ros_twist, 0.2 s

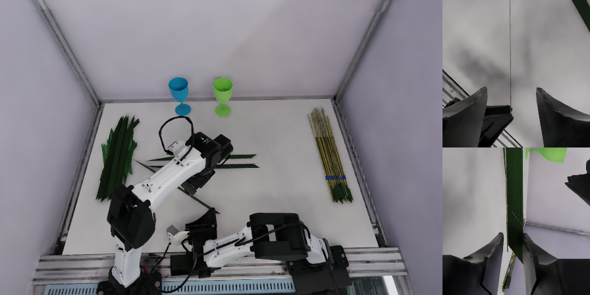R 184 25 89, 97 -3 -25, 25 -5 97, 21. L 267 66 161, 26 38 -89, 69 -72 -10, 56. Camera -132 26 985, 54 -7 -84, -14 -99 -1

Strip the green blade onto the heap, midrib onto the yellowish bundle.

right_twist: {linear: {x: -0.008, y: 0.022, z: -0.012}, angular: {x: -0.04, y: -0.01, z: 0.02}}
right_gripper: {position: 0.016}
left_twist: {linear: {x: -0.009, y: 0.007, z: -0.076}, angular: {x: 0.00, y: -0.02, z: 0.01}}
left_gripper: {position: 0.056}
